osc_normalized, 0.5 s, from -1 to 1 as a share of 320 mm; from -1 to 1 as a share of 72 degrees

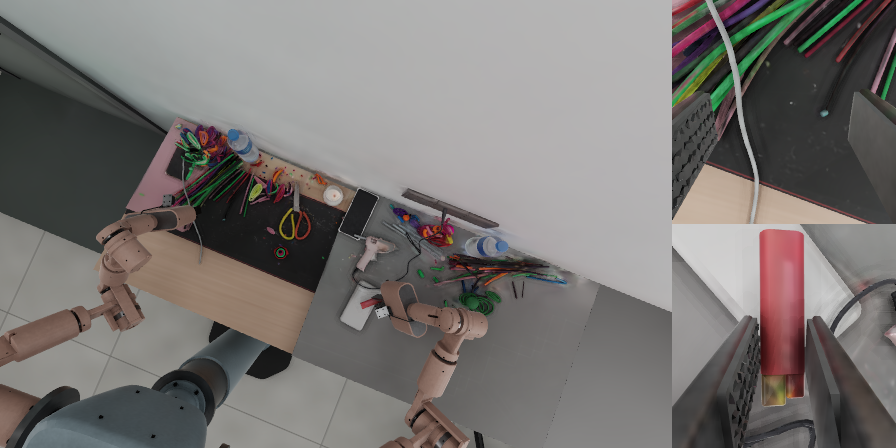R 427 -435 77, -12 38 -91, 76 63 16, 20. L 497 205 130, 28 -3 -96, 39 -91 15, 61. Camera 534 -262 1249, 7 3 -100, 33 -94 0

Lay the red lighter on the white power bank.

[-0.072, 0.071, -0.088, 0.000, -0.001, 0.122, 0.62, 0.030, -0.402, -0.031, 0.007, -0.218, -0.263, -0.46]
